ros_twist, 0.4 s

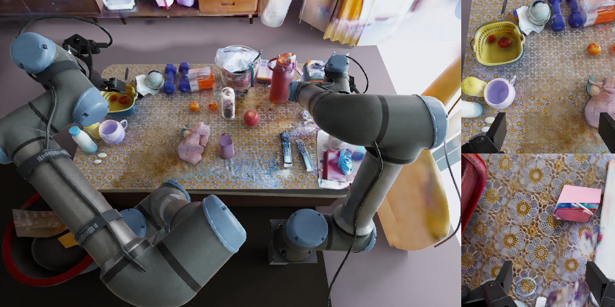R 579 -492 65, 9 -19 -98, -93 -36 -2, 74. L 375 337 418, 49 0 -87, -2 -100 -2, 88. Camera -183 -45 1019, 49 0 -87, 0 -100 0

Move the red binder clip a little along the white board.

right_twist: {linear: {x: -0.026, y: -0.124, z: -0.026}, angular: {x: 0.00, y: 0.03, z: -0.45}}
right_gripper: {position: 0.074}
left_twist: {linear: {x: 0.000, y: 0.000, z: 0.000}, angular: {x: 0.00, y: 0.00, z: 0.00}}
left_gripper: {position: 0.088}
